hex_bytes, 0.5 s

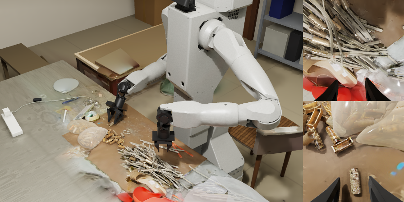R -232 1287 1670, -36 73 -59, -85 1 53, 39. L 55 1152 1273, 0 100 0, 100 0 -1, 36. Camera 1312, 0 56 83, 100 0 0

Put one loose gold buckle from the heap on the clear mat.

7B87E287B8037FF803FFF80080080080080080096A
